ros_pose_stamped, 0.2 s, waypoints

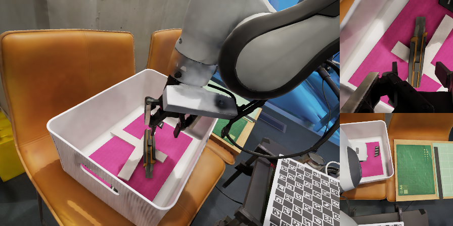R 592 131 121, 2 2 -100, 69 73 3, 60. Camera 455 442 440, 33 -73 -60, -77 -57 27
pose: {position: {x: 0.5922, y: 0.1308, z: 0.1209}, orientation: {x: 0.371, y: 0.929, z: 0.013, w: 0.005}}
gripper: {position: 0.0602}

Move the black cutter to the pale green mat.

pose: {position: {x: 0.6143, y: 0.1370, z: 0.0882}, orientation: {x: 0.398, y: 0.917, z: 0.002, w: -0.001}}
gripper: {position: 0.0605}
